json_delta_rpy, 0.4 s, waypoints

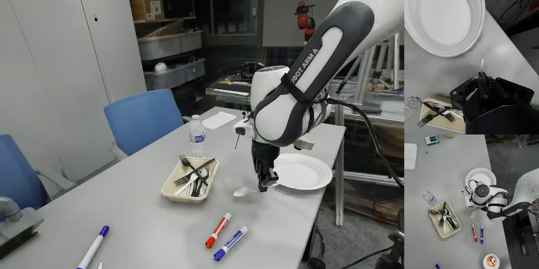R 532 -135 63, 1 0 -100, -68 74 -1, 8. Camera 353 395 514, 53 -73 -44, -83 -56 -8

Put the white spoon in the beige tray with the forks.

{"arm": {"position": {"x": 80.6, "y": 14.1, "z": 61.9}, "rotation": {"roll": -3.9, "pitch": 3.0, "yaw": 18.4}, "grip": 0.00}}
